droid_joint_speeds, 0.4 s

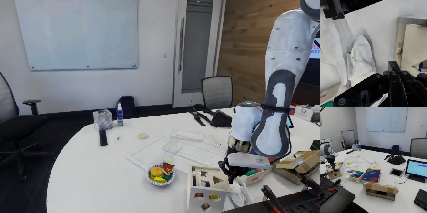R joints 24 24 -5 -159 -20 184 60, 327 143 135, 2 1 -100, 38 92 2, 0. Camera -157 618 681, 89 -28 -35, -29 -96 3

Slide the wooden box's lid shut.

[0.03, 0.02, 0.03, 0.06, 0.04, -0.04, 0.04, 1.00]
